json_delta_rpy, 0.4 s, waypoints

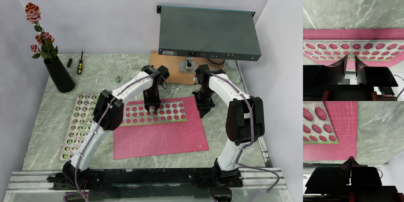R 283 -255 77, -1 -1 -100, 8 -100 1, 0. L 334 -18 29, 0 0 -100, 8 -100 0, 24. Camera -170 6 949, 52 -2 -85, -2 -100 1

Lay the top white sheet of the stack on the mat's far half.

{"right": {"position": {"x": 0.7, "y": -0.3, "z": 0.4}, "rotation": {"roll": 0.0, "pitch": 0.4, "yaw": 0.1}}, "left": {"position": {"x": 1.6, "y": -1.9, "z": -13.3}, "rotation": {"roll": 0.0, "pitch": 0.1, "yaw": 0.0}, "grip": 0.30}}
